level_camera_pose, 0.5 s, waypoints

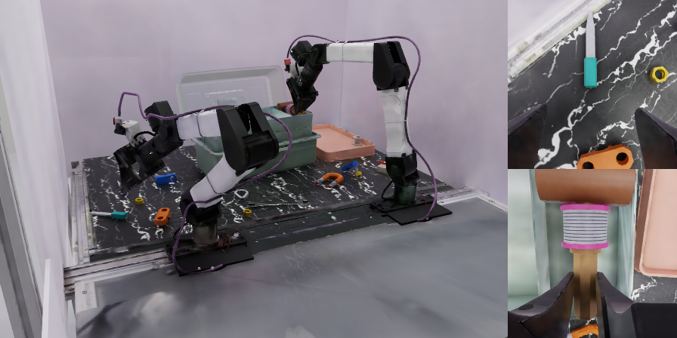R 161 380 1537, -27 77 57, 88 -4 47, 20. L -328 465 1081, -78 57 24, 30 1 95, 81. Camera 583, 0 37 93, 100 0 0
R540595634473577557588496547020 L418616520422557524530501595081

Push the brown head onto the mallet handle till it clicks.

R539599634473578557588496547000 L418616521422557524530501595081
